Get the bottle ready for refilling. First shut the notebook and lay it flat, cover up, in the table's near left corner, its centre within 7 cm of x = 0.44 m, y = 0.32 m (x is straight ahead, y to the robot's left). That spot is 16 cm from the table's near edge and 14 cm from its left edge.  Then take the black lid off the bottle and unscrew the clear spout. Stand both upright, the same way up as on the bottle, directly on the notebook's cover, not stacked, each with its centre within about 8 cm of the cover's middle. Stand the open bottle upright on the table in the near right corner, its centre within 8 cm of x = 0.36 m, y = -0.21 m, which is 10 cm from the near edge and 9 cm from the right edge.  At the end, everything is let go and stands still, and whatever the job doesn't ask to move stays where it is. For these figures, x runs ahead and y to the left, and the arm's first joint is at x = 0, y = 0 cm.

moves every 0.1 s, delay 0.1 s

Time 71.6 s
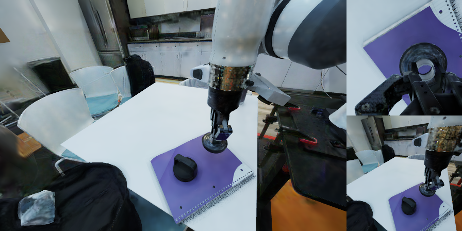C536 R526576318498600500491500400030e605426332

R494533495499504498490
R495528495500503498490
R495524495500503498490
R496521495500503498490
R496519495500503498490
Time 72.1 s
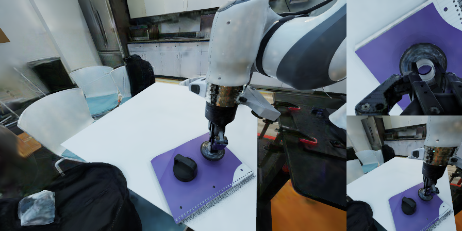C536 R525585317499600500490500400030e598431332

R496519496500503498490
R497518496500503498490
R497517496500503499490
R497514496500503499490
R498512496500503498490
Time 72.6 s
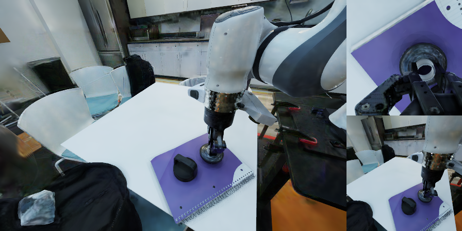C536 R525588317499600500491500400030e596433332

R498510496500503498490
R498509496500503498490
R498509496500503498519
R499509497500503498519
R499508497500503498519
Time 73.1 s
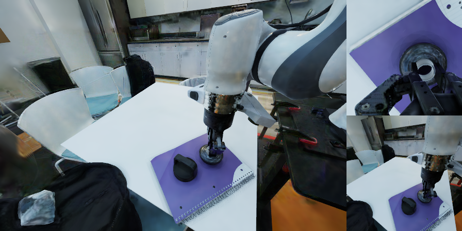C536 R525589317499600500489499401035e595433332

R500506498500502498513
R500504499
hold
R502499501
R502498501
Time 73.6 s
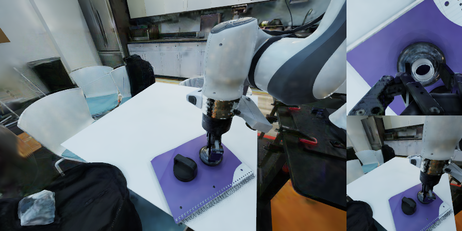C536 R524591316500600499488499401048e593435332

R502497501
R502497501
R502497501
R502497501
R501497500
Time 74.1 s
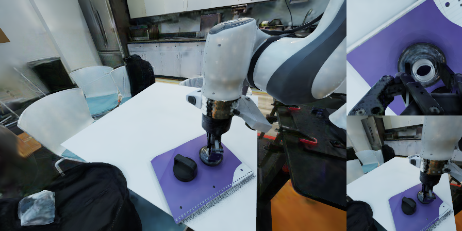C536 R524591316501600500488500401048e593435332

R501497500
R501497500
R501498500
R502499500
R502499500
R502500500
R502500500
R502500500
hold
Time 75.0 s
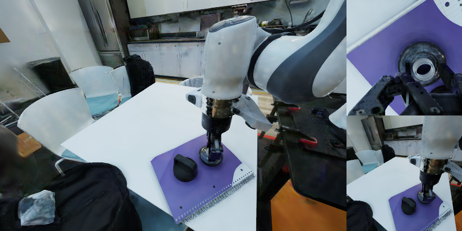C536 R524590316501600500488500401048e593435332

hold
hold
R500480500
R499460500
R495445502
